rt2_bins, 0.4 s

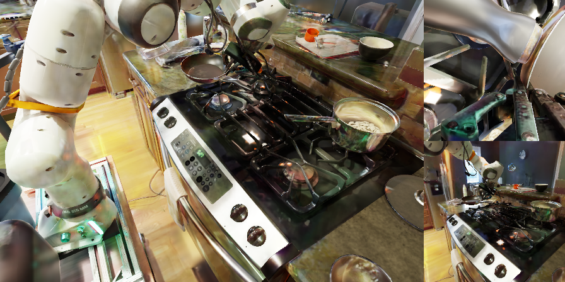R 617 268 327, -21 50 -84, -61 60 51, 4. Camera 128 -516 802, 35 65 -68, 88 -47 0

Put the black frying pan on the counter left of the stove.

0 116 181 128 128 129 51 254
